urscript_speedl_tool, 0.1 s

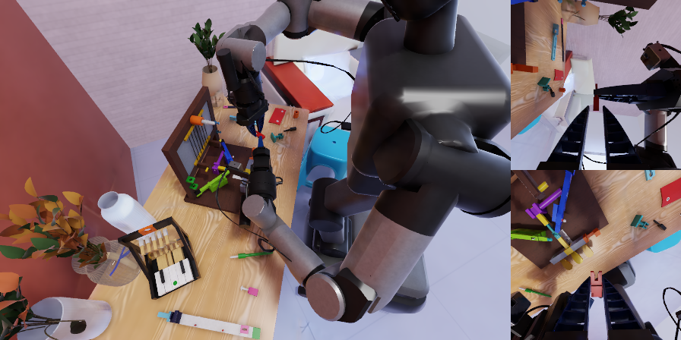R 4 561 546, 14 99 1, 71 -11 70, 17. L 19 568 511, 1 -1 100, -15 -99 -1, 22. Camera 796, -1 83 56, 100 1 0

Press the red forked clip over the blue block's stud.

speedl(in_tool([0.000, 0.000, 0.000, 0.00, 0.00, 0.00]), a=5) # right
rq_move(255) # right
speedl(in_tool([-0.001, 0.000, 0.005, 0.00, 0.00, 0.00]), a=5) # left
rq_move(200) # left
